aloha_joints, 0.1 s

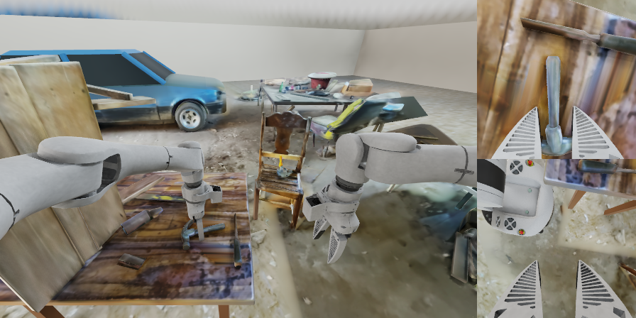R joints 37 -70 -97 -132 1 -52 78, 420 -236 145, 0 0 -100, 98 18 0, 71. L joints -32 26 106 -65 -30 52 -55, 582 178 19, -1 0 -100, -96 -28 1, 62. Base. Camera 49 25 667, 87 0 -50, 0 -100 0
[-0.553, 0.446, 1.852, -1.143, -0.519, 0.902, -0.966, 0.51, 0.641, -1.216, -1.698, -2.300, 0.023, -0.903, 1.364, 0.59, 0.000, 0.000, 0.000]

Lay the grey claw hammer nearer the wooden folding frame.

[-0.548, 0.446, 1.852, -1.142, -0.519, 0.901, -0.963, 0.52, 0.641, -1.216, -1.698, -2.300, 0.023, -0.903, 1.364, 0.59, 0.000, 0.000, 0.000]
